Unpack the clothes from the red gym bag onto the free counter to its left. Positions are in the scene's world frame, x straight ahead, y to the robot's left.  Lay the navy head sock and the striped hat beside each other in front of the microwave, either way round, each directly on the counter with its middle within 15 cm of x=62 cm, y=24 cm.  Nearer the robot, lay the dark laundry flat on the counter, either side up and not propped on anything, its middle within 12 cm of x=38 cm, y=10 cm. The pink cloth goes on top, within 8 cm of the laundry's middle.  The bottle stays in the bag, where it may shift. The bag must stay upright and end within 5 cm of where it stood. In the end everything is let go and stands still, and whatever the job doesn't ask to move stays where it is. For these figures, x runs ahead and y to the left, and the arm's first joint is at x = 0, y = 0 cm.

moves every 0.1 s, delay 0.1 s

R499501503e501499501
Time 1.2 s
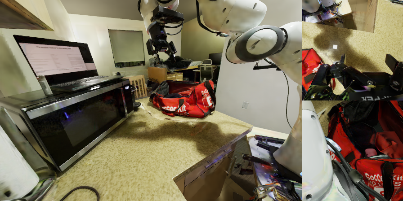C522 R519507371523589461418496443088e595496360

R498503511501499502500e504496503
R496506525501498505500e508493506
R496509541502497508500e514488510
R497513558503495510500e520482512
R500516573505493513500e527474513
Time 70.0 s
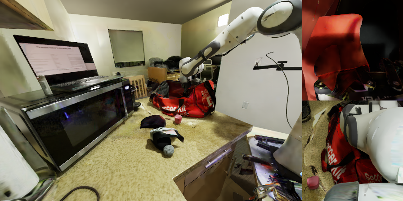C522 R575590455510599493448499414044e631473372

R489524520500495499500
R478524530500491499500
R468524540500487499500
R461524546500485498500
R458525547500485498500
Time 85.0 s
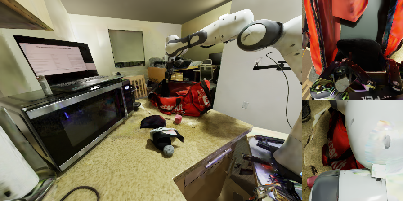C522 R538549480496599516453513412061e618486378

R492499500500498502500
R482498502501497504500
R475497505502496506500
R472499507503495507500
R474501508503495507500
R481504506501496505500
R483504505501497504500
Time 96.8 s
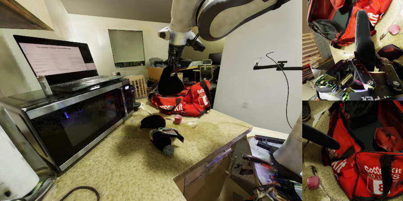C522 R529521396495582557509558419038e647457322

R560519440513508500490
R565521442513508501490
R567524443513508501490
R567527443513508502490
R560539449514511501490
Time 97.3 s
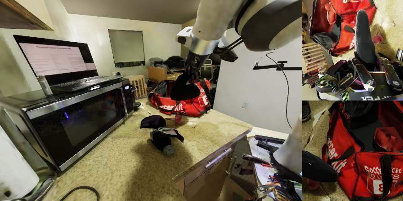C522 R547529369501573568502568427038e661461303

R554549455514514501490
R539562469513518500490
R525570480511521499490
R511567494508521499490
R500564501505520499490
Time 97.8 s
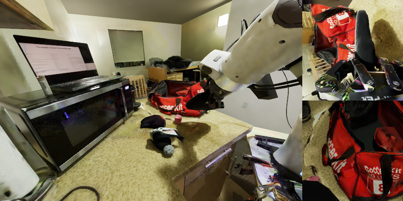C522 R561547355514562577490578439038e664465294

R494553504503517499490
R490543503502515500490
R489533500501512500490
R491526499501510500490
R494515499502507500490
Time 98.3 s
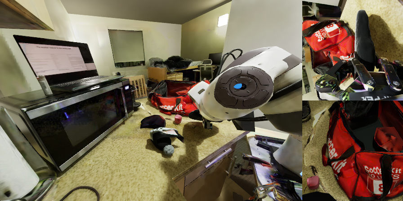C522 R560567355530559575479581445038e643463299

R497507499502504500490
R500503498502502500490
R501501498
R501501498
R501501498
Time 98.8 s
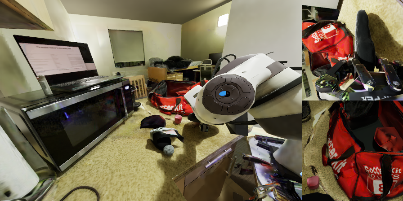C522 R559568356531559575478581446038e639464301

hold
hold
hold
hold
hold
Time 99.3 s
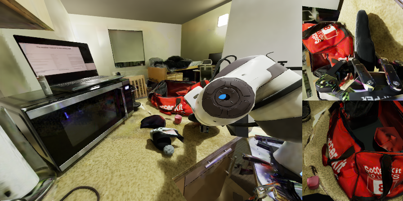C522 R559569355532558575477581447038e638464300

hold
hold
hold
hold
hold
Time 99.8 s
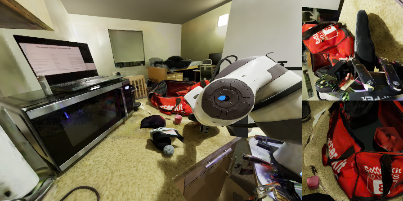C522 R559569355532557575477582448038e638465299

hold
R499511498500500499540
R498521495500500499540
R496530494500500499540
R494534494501499500540
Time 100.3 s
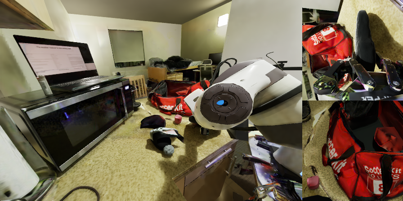C522 R560572354534557575477582447051e637466297

R492537495501499501532
R491537495501499501522
R490537494500499501512
R488536493
R484527486
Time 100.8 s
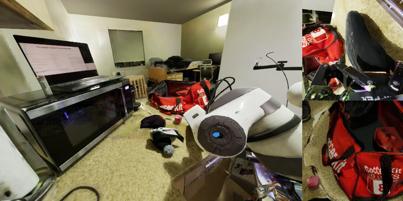C522 R560585351535556575478583448088e631473288

R481519479
R477510472499498502500
R475504467499498502500
R478492469
R480482473
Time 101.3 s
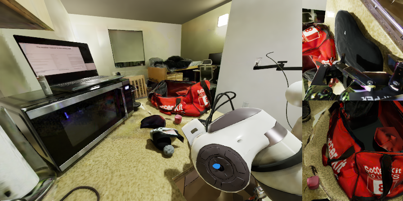C522 R555592341534556576479583449088e627479281

R485467482496500504500
R489455488493501506500
R494443496489502508500
R498435502485503509500
R499443519478504512500
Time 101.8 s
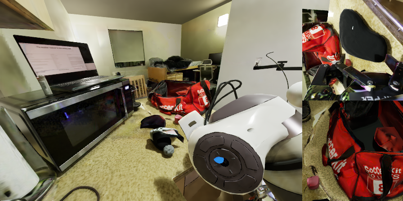C522 R550577339532559574472581448088e632475286

R501458527475504514500
R506483528475504511500
R509506531473503510500
R508521525477502508500e517480551
R504519538477502511500
